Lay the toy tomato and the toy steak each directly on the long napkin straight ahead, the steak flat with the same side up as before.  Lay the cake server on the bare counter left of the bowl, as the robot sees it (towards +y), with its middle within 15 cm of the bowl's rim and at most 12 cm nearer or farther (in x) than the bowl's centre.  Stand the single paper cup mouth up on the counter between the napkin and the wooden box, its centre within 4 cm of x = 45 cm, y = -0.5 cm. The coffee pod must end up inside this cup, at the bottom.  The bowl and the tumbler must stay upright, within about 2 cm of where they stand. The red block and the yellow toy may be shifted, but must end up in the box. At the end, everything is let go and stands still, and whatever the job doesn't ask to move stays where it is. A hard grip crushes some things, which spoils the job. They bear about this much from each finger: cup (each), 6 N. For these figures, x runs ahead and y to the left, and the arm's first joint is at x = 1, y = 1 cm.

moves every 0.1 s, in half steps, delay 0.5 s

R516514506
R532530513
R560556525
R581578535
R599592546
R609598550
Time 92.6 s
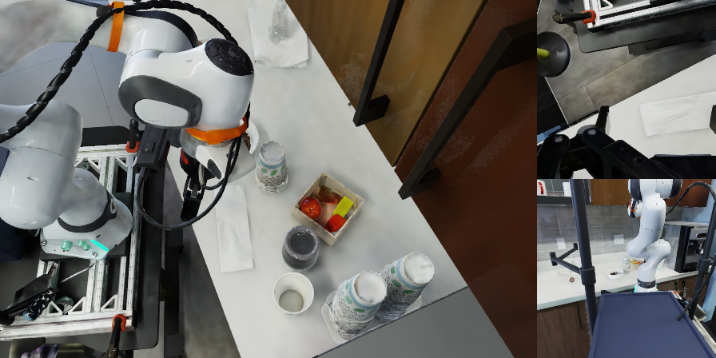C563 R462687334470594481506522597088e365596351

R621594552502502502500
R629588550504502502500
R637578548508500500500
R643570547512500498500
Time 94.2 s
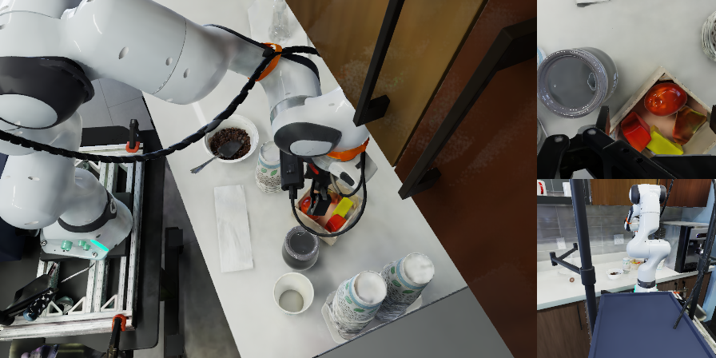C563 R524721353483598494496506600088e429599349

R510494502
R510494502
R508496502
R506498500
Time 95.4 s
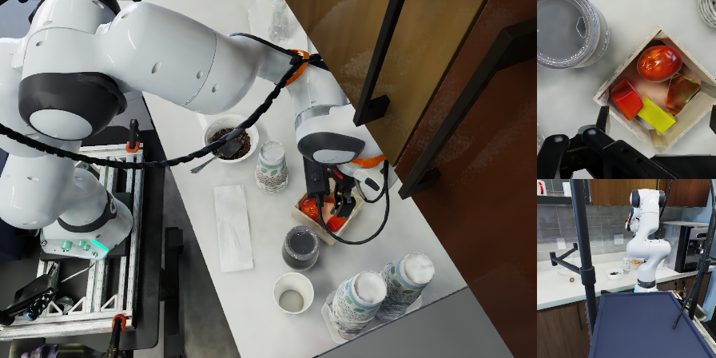C563 R535723354486599499493500600088e437603348

R494508502492528502475
R492516504486552502478
R492522506480570502488
R490528508474580502500
R490530506472586504500
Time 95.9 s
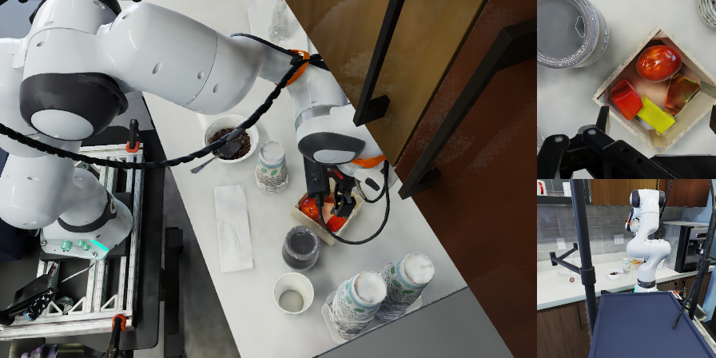C563 R535723355486599499493500600086e437604348

R492530504470590503500
R494530500468590501500
R494530498468592503500
R494530498468592505500
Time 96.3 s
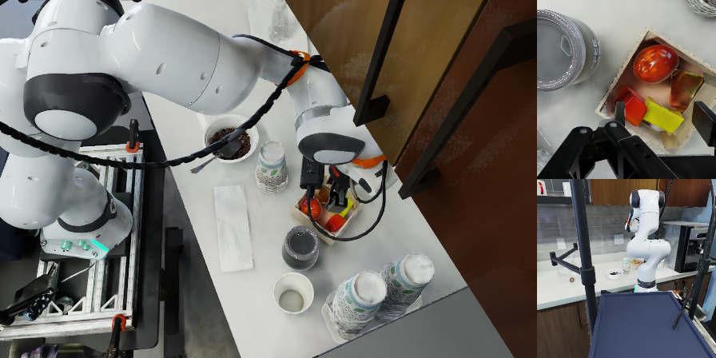C563 R535725356485599499518504598062e438604349

R498534500468590511500
R502538502468588519500
R508544504470582523500
R514548508474578526500
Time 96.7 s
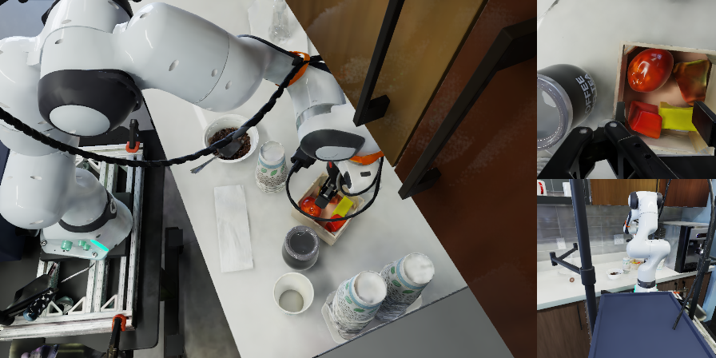C563 R533730358481598496558514580062e441606351

R508556506480558520500
R502564500484538514500
R494558498488522508500
R488550498490512504500
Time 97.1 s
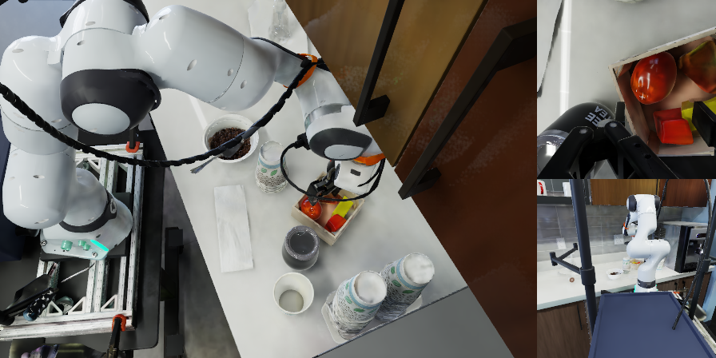C563 R531734358472596493585528545062e446610354

R486540498492508500500
R488538498492506498500
R486532496494506496500
R482530496494506496500
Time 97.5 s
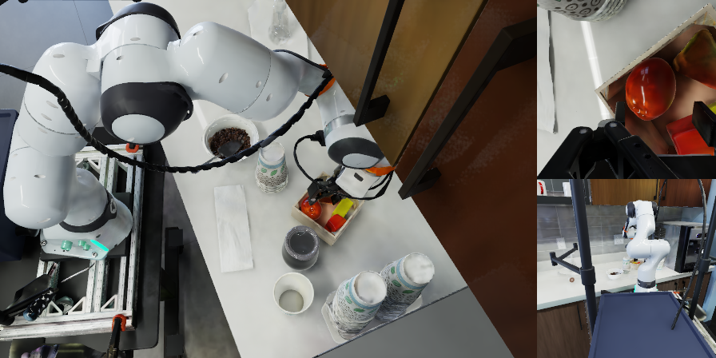C563 R532742359462592495590539521062e454618356

R486520496494506496500
R490512496494504496500
R494504496494504496500
R496502496494504496500
